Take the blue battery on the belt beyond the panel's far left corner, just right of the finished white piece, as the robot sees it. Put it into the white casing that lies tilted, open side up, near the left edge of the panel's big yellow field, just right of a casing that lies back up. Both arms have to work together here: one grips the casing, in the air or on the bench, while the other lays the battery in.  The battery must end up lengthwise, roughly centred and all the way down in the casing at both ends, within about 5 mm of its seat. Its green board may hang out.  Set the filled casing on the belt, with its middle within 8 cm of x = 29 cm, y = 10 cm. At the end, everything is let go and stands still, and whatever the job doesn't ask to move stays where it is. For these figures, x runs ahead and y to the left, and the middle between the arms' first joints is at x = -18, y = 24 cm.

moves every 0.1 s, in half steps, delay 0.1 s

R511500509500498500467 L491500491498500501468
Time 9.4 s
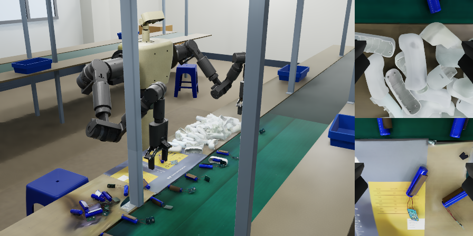C520 R476689601496600502443500418079e430651603 L598690774497600503443501418078e575655810

R525498522500494497467 L483498480498496504468
R542500539500490497477 L465496456496494508477
R558502552499488498500e536484509 L448494436494494512500e497494468
R564502557500488497506e540478509 L432492416493492515505e494492460
R561502555500486497500 L422490406491492516500
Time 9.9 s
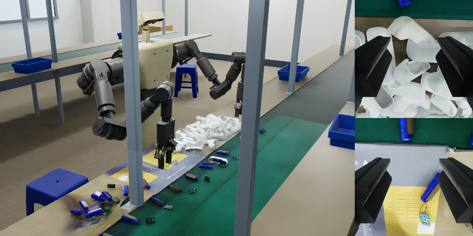C520 R485691608496600501447499415044e436650606 L589689764489599500447494416043e573655803

R564500557500486497500 L416490400490492517500
R564500557500488497500 L413492402488492518500
R564500557500488497500 L408494406488492518500e476504463
R562500557499486498500e546478524 L404496411491490518500e482504474
R563500559499486498500e544476525 L401500418491492518500
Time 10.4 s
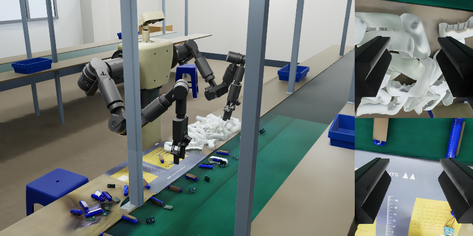C520 R501692622497600501457499410045e448647613 L566687738474596489456479413043e566655788

R562498557500486497500 L397502423490492517500
R564500557500488497500 L391504427490490517500e464522484
R563500559500488497500 L390506433490490517500e471522496
R564498560500486497500 L389510438490492517500
R563498559500486497500 L386510441493492517500
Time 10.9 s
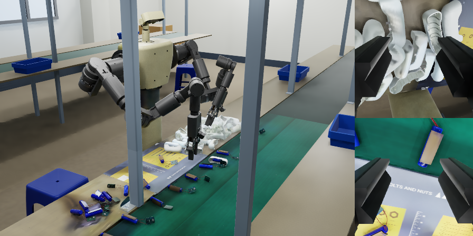C520 R517694635498600500467499406045e460642622 L537688719460589479468465412043e557660783

R563500559500488497500 L384514442493492517500e458528500
R561502560502488499500 L388518441490490517500e469528512
R554514560502490499500 L412534451491492516500
R551524559500494497500 L432546462495494513500
R536522545 L457538474497494509500e497516527
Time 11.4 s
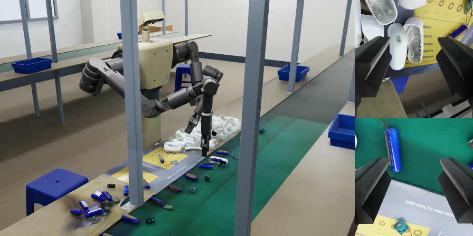C520 R532697649498600499475499403045e470636634 L510694704449581470479455413043e546668783

R521516534 L478526486498496504500e521506527
R512504521 L494514495
R505498511
R504494509
R501494509
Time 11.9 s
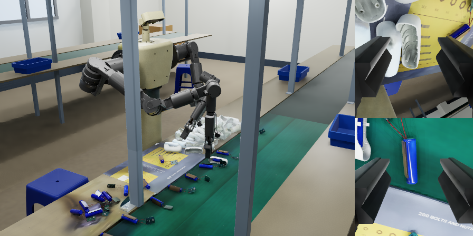C520 R536701653499600499476499403045e472635639 L505699702448579468482453414043e546670787

R501494509
R503494508
R502496506
R501498504
hold
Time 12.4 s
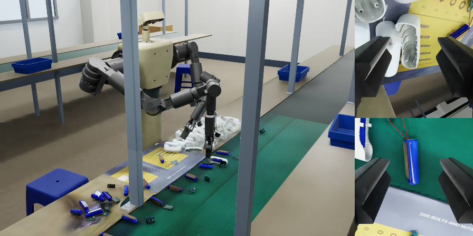C520 R536701654499600499477499403045e472635639 L505699702448579468483453413043e545670787

hold
hold
R500506500500498500491 L495504496500498500474
R498514501500498500491 L491510494500498500474
R500526503500498500493 L488514489500498500482
R498536504500496500500 L484518484e508498504
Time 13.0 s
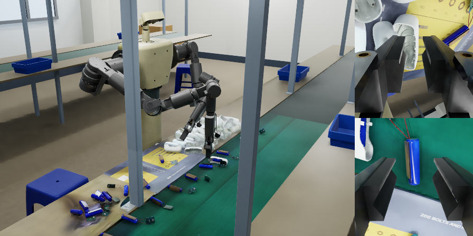C520 R536703654499600499478499403034e472636640 L504700701448579467484453413015e545671787

R498540504 L482518485500498500500e511498505
R498540504500496500500 L482518485500496500500
R498538501 L482522485
R498534501 L484526487
R500528500 L485524489
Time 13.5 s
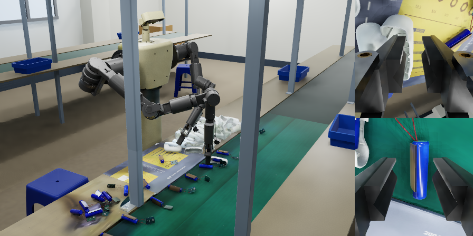C520 R536712656500600500481500402034e470640641 L500705697449579466486453413015e544671787

R500526500e497500495 L483522490
R500520500e498498494 L488518494
R499514498 L492514496
R500506500500500500476 L496506498500500500484
R500502500500500500476 L499500498498500501484
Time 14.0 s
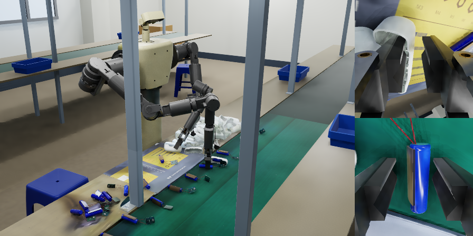C520 R536718656500600499481499402030e469641640 L496710695449579466486453413011e541672787

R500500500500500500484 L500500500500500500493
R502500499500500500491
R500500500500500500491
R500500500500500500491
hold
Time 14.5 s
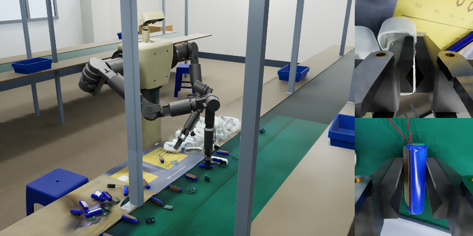C520 R536718656499600500481499402020e469641640 L496710694448578465486453413002e541672787

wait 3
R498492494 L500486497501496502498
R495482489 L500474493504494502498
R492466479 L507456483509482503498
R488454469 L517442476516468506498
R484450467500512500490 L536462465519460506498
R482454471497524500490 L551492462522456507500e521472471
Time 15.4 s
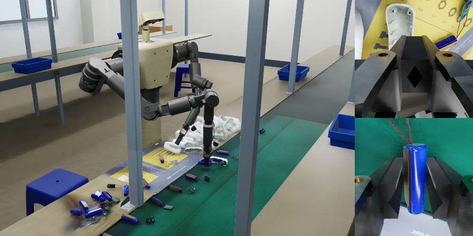C520 R534711651499600499480499402020e468640636 L498701690452580464505462408000e540669781

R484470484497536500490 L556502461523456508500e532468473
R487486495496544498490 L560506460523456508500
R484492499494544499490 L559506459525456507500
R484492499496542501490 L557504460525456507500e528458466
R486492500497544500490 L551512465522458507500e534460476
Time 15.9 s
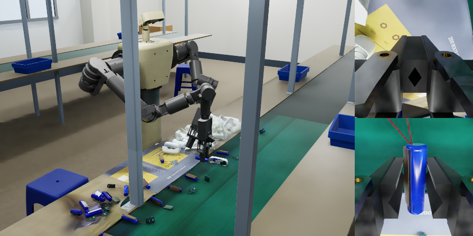C520 R529704647499600496445496417020e466642634 L514702679461585465548486413000e543662773

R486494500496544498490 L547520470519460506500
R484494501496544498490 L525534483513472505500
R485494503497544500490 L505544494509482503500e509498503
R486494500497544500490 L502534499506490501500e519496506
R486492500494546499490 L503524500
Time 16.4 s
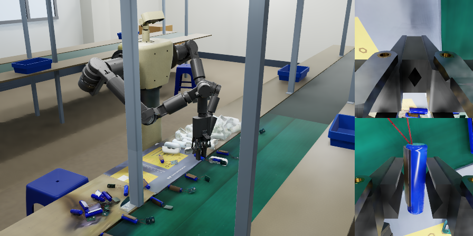C520 R526702648498600493415495448020e466645638 L521710674466588467570500429000e547656769

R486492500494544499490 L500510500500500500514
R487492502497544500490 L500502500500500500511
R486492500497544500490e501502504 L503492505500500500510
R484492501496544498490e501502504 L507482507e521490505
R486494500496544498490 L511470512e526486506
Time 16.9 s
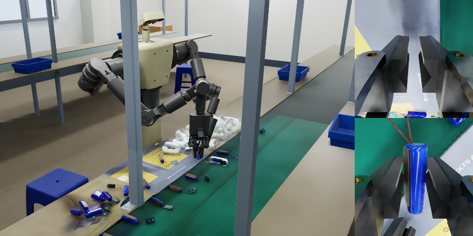C520 R522700648496599490401495490020e466647641 L522711675467589467571500429009e549656770

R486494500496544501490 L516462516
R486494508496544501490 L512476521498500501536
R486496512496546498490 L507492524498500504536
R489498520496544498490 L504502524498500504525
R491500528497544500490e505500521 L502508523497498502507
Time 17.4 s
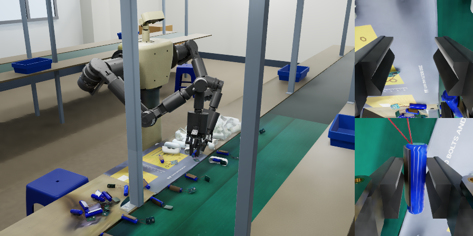C520 R518699650492599488406497533020e466648646 L525705680466588466571500429041e554656774

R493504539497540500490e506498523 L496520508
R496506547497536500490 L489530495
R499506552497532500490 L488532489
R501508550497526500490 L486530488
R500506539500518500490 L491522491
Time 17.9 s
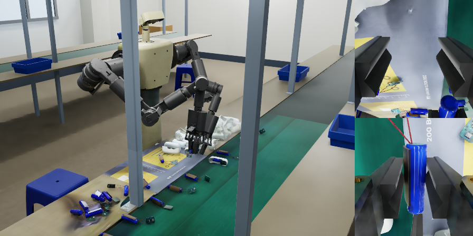C520 R517699659489599488422499563020e468648654 L524710681465587465571500430044e553660777

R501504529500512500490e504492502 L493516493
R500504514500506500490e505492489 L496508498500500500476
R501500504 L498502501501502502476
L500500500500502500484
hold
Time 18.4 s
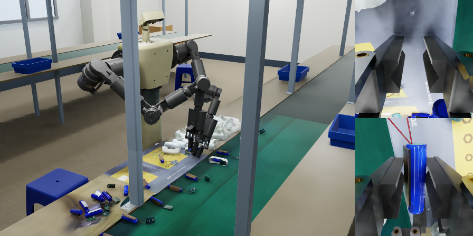C520 R517701666488599489429499570020e469647657 L522715680465587466571501429017e551660776

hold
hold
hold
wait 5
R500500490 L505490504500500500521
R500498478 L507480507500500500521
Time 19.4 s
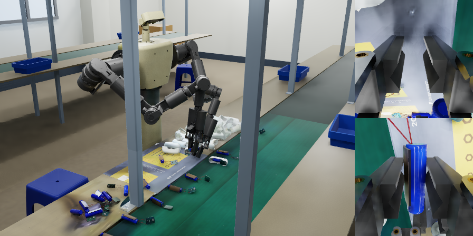C520 R517700666488599489429499570020e469647657 L522714680465587465571500429018e551660776

R497494461 L505460518494508499521
R497492446 L508444529491516497510
R498492441e497490443 L492456527487530495506
R498492441e496488442 L476476524480542492500
R498494452 L467488523479542490500
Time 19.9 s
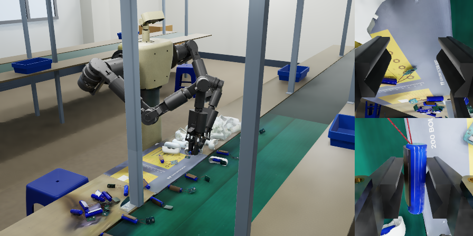C520 R517699654488599489429499571020e468646648 L522703685462585463557490418044e556659780

R499496471 L465492520480540492500
R500498486 L464494518480542492500
L463496516480542492500
L463496516480542492500e489512505
Re500494486 L464494518480542492500e485514503
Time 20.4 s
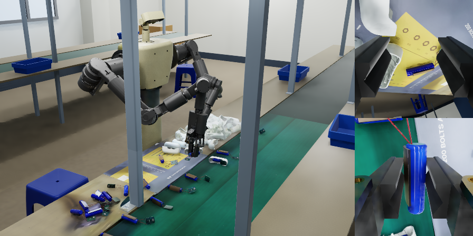C520 R516698648488599489429499571020e467645643 L512702690454581464518469407044e559660784

Re500492483 L464494518480540492500
L465494517480540492500
L475498513487530495500
L486498508492518496500e483508497
L493498505496508498500e483510497
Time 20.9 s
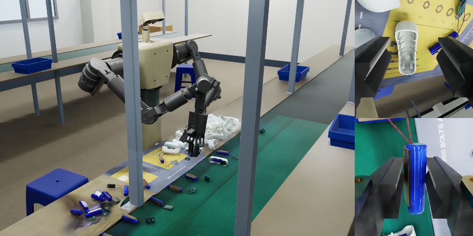C520 R516698648488599489429499570020e467645641 L504700694447579468484454413044e557662785

hold
hold
hold
hold
L495504496500500500473
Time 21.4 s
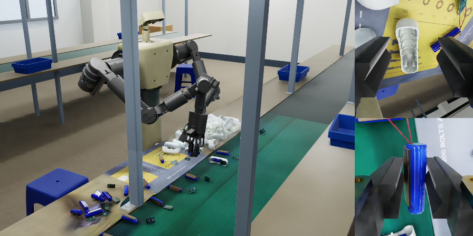C520 R516698648488599489429499570020e467644641 L503700694447579468481453414044e555663784

L490508492500500500473
L486512490500498500482
L482514488
L479516488e470514492
L479518488e467516491
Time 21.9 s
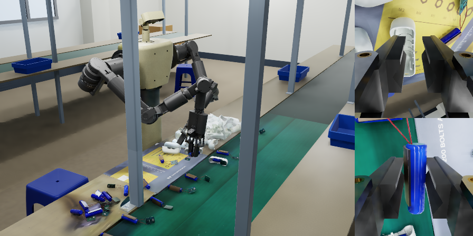C520 R516698648488599489429499570020e467644641 L500703692447579468482453414016e553664783

L480522489
L482524488
L483522490
L484520491
L488516494
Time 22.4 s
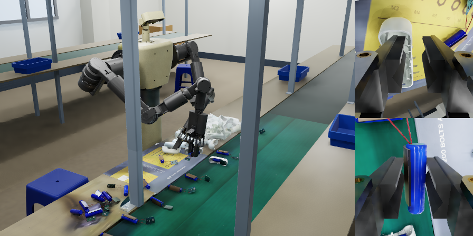C520 R516698648488599489429499570020e467644641 L495708689447579468482453414016e547666782

L492512496e480510499
L496506498500500500484e483508500
L497502500500498500484
L500500500500500500492
hold
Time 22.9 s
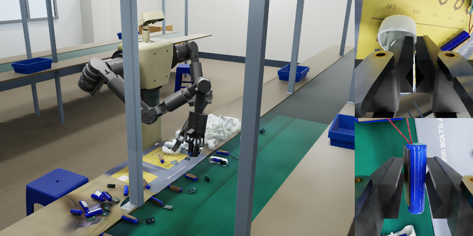C520 R516698648488599489429499570020e467644641 L494710688447579467483453414002e544668781

hold
hold
L502490499
L500478497
L501464494
L500454493
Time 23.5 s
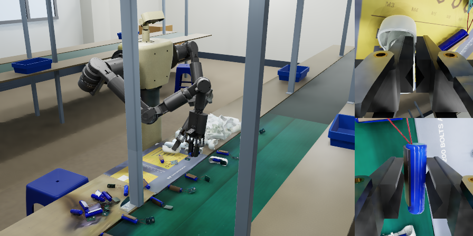C520 R516698648488599489429499570020e467644641 L494709688447579468482453413002e544667781

L501460494
L502470496
L500486497
L499496498
hold
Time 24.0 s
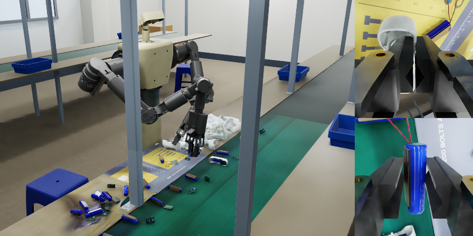C520 R516698648488599489429499570020e467644641 L494701687447579468482453414002e545664777

hold
L508500497504492502498
L517500493507484503498
L531502485513472505498
L544504479519462506498
L547504477522458507498
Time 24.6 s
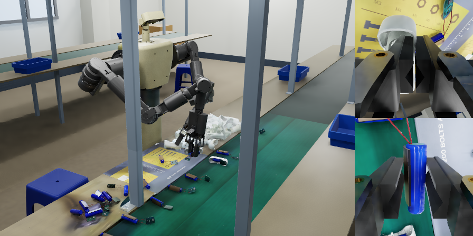C520 R516698648488599489429499570020e467644641 L497700685449579466495458409002e545664777

L549504476522456507498e518480487
L549502476522456507498e525476487
Re500492486 L552502476522458507498
Re499492484 L553506478522458507498
L550504477522456507498
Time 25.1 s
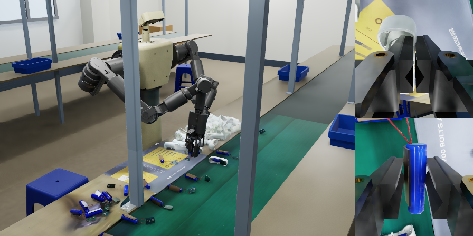C520 R516698648488599489429499571020e467644640 L512702678459584465540482410002e548659772

L542514480521458505498e521472485
L535522483521462505498e525472487
L520534491513474505498
L507542495508482501498
L500534500506490501498
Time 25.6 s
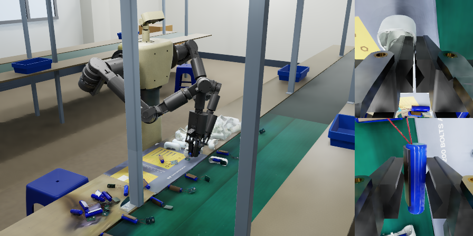C520 R516698648488599489429499570020e467643639 L522707674467588467567498426002e550654769

L498520501
Re499494488 L500510500500500500514e509498506
Re499494488 L500502500500500500509e509496503
L500498500500500500507
hold
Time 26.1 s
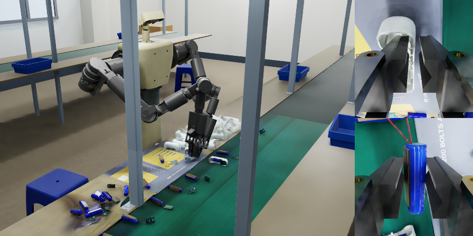C520 R516698648488599489429499571020e467643638 L521712674467589467571500429010e549656770

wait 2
L502492503
L507482507
L511470512500500500535
L514462517498500501536
R500502510 L512476521497500502525
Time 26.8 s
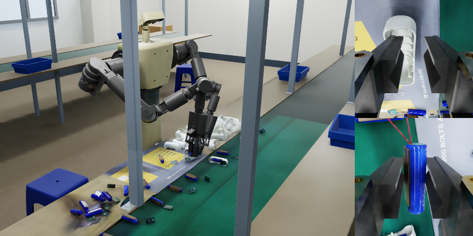C520 R516698648488599489429499570020e467643638 L523707676467589467571500429029e551655771

R500502522 L510492525497500502507
R502504530 L508502526498500504500
R502506538 L506506525498500504500
R501504540e508496514 L497518509
R501504540e508494514 L488530494
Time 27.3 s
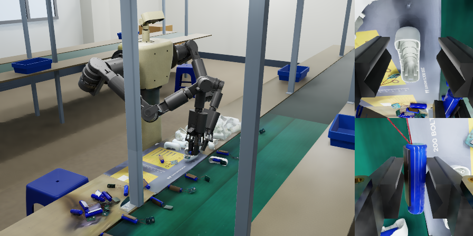C520 R516699655488599489430499571020e468643642 L525706682465587465571500430044e554658776

R502504538 L486532488
R501506540 L488530489
R500504532 L491522491
R501502526 L493516493
R502502513 L495508496500500500475
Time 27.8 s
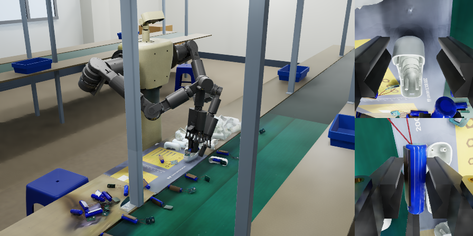C520 R517700664488599489429499571020e470643646 L523713680465587465571500430044e551660776

L500502500500500500475
L500500500500500500484
L500500500500500500493
L500500500500500500492
L500500500500500500492
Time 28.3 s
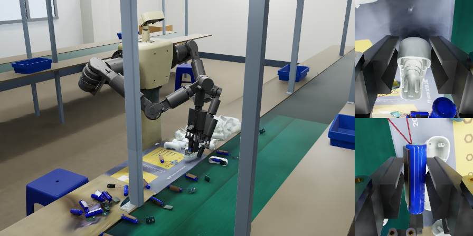C520 R517700666488599489429499570020e470643648 L522714679465587465571500430028e551660776

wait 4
R495504506500502500490
R491508511
R487514519498506501490
R481518525498508501490
R484520519
R490520510500502500490
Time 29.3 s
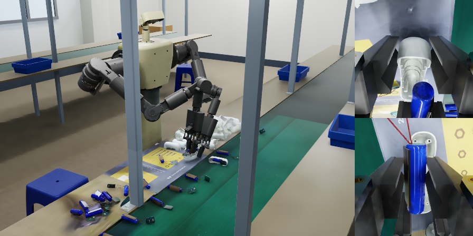C520 R515703669487599489432500574020e469645650 L522714679465587465571500430028e551660776

R495520503
R498520501
R500518500
R499516498e492514513
R499508498500500500514e494512512
